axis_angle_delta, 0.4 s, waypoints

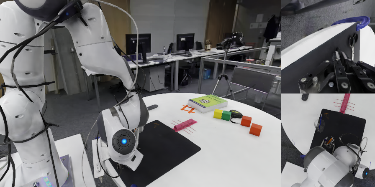R 289 -10 37, 11 66 -74, 17 72 67, 8. Camera 132 -586 579, 42 83 -37, 89 -46 -3

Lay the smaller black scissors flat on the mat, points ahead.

position: 0.0 -0.2 0.3; rotation: -0.90 0.37 -0.24 0.2; gripper: 1.9
